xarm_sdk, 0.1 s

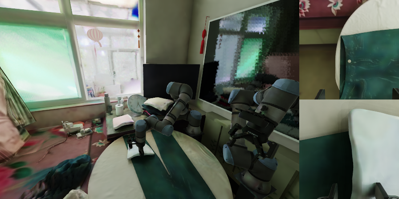R 661 -141 55, -2 -18 -98, -9 -98 18, 52. L 370 356 419, 48 0 -88, -1 -100 0, 88. Camera 840 580 792, -32 -88 -35, -94 34 0
right.set_servo_cartesian([660.7, -140.7, 55.1, 169.6, 0.3, -5.2])
right.set_gripper_position(509)
left.set_servo_cartesian([370.0, 356.3, 419.3, -179.7, -28.6, -0.5])
left.set_gripper_position(850)

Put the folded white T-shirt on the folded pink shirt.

right.set_servo_cartesian([659.5, -141.0, 47.6, 169.5, 0.3, -5.2])
right.set_gripper_position(117)
